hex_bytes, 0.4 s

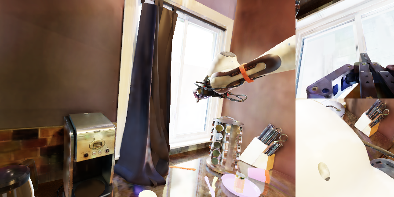R 331 74 921, -9 72 69, -100 -6 -6, 0. Camera 538, 1 10 100, 100 -8 0

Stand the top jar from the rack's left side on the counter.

B7B43185CB5D79EA7A8A1
